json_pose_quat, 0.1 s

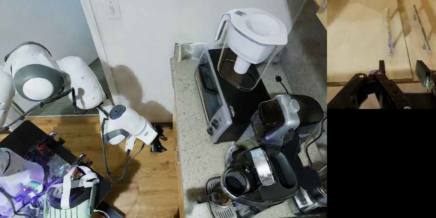R 473 -396 -92, 27 -47 -84, 87 50 0, 51. Camera 96 -637 937, 45 29 -84, 55 -84 0
{"arm": {"position": [0.473, -0.396, -0.092], "rotation": [0.244, 0.480, 0.831, -0.140], "gripper": 0.051}}

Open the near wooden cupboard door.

{"arm": {"position": [0.481, -0.416, -0.119], "rotation": [0.244, 0.484, 0.828, -0.143], "gripper": 0.050}}
